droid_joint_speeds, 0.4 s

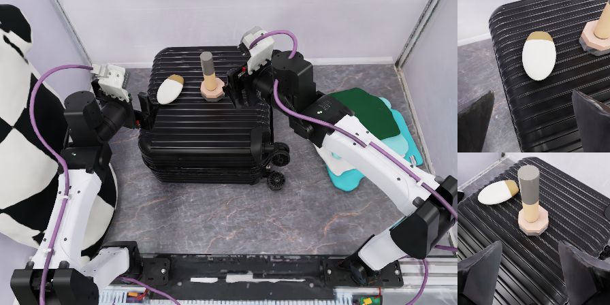R joints 41 88 88 -13 0 0, 363 17 366, 73 64 -22, 66 -75 0, 64. L joints 2 59 54 -8 21 5, 355 257 306, 91 -34 -23, -35 -94 1, 86. Camera -171 5 969, 49 4 -87, 1 -100 -4

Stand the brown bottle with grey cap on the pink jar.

[0.00, 0.00, 0.01, -0.01, 0.00, 0.00, 0.26, 0.00, 0.00, 0.00, 0.00, 0.00, 0.00, 0.00]
